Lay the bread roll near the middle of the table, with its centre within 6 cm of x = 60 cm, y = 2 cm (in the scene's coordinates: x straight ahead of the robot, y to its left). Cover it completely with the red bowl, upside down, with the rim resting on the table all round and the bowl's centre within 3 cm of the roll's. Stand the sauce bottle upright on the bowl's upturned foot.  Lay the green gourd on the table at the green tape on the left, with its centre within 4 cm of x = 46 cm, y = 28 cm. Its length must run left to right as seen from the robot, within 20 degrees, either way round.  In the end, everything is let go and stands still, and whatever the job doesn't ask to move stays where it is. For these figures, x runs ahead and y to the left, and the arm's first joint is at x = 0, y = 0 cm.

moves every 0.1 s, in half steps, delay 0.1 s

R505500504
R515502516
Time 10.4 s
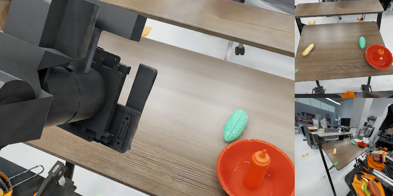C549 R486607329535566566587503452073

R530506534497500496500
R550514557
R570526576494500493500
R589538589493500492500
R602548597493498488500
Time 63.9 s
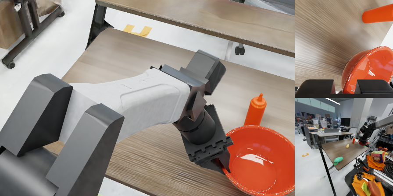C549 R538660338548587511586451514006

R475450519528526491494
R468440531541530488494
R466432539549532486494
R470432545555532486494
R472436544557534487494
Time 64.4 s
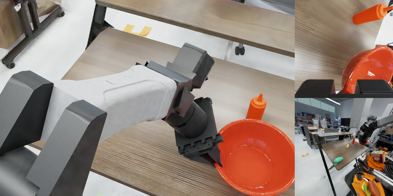C549 R533656341554582517584446492006

R475442543558532490494
R473444543559532493494
R473444543560528495494
R474442545562526496494
R475442548564524500494
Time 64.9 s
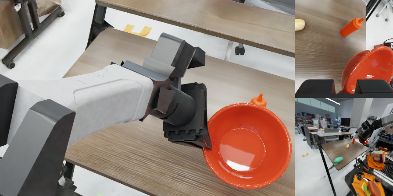C549 R528651347561573530578450463006

R476442551566524500494
R475444552567520503494
R474444554566518505494
R473446556566514509494
R473444558567512512494
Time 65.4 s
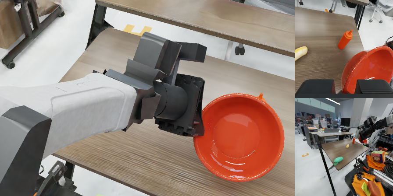C549 R525647354566562542571466438006

R473446558569508513494
R470446559568506515494
R470446559567504517494
R471444561568502519494
R471440561568502519494
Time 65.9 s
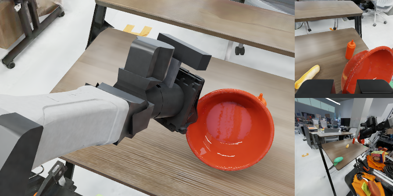C549 R521645361566552555567494426006

R471438561568500521494
R473436560568498524494
R474436559568496526494
R474438559567494527494
R475442557564494528494
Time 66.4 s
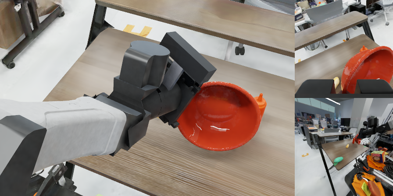C549 R517641371561540568563527427006

R479448554563492530494
R480458550561492531494
R479472550557490534494
R478482547554486537494
R476484546550484539494
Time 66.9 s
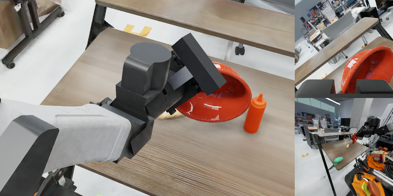C549 R516634380556525579556559442006

R476478546550484539494
R478468547552482540494
R478460551553482538494
R481456553553480538494
R483456554554478539494
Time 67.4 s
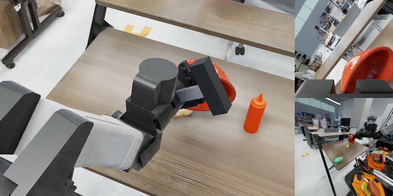C549 R513637387547519586541582460005

R484466552554478539494
R484482548552476540494
R484494539549476541494
R485500531547474540494
R490502522546474539494
